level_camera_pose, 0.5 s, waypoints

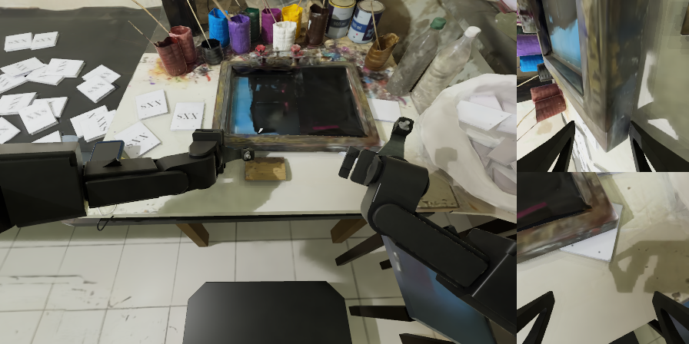R 256 447 265, 26 78 57, 92 -2 -39, 97. L -119 489 378, -1 56 83, -2 83 -56, 54. Base. Camera 526, 0 86 50, 100 0 0
R564612316526578557592498461097 L470622344499556583498583444054 B500500500

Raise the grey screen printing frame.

R564612316526579556592498460100 L471602349499556583498583444054 B500500501
